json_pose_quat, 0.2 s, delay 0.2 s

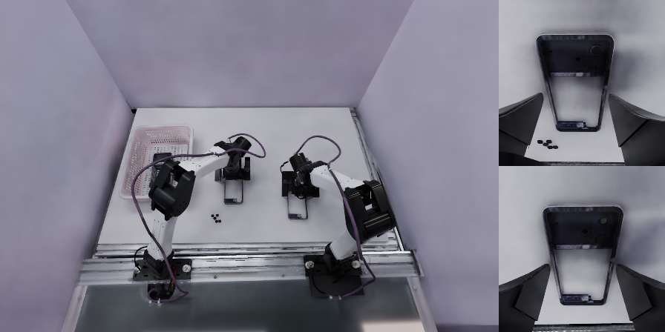R 269 -209 20, 26 -1 -96, -6 -100 0, 91. L 344 55 24, 26 -1 -96, -1 -100 1, 91. Camera -158 5 961, 52 -2 -85, -3 -100 1
{"right": {"position": [0.269, -0.209, 0.020], "rotation": [0.002, 0.991, -0.029, 0.134], "gripper": 0.091}, "left": {"position": [0.344, 0.055, 0.024], "rotation": [0.003, 0.991, -0.004, 0.133], "gripper": 0.091}}

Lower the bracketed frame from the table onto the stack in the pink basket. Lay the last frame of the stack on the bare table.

{"right": {"rotation": [0.000, 0.991, -0.028, 0.133], "gripper": 0.092}, "left": {"position": [0.343, 0.056, 0.020], "rotation": [0.000, 0.992, -0.005, 0.127], "gripper": 0.092}}
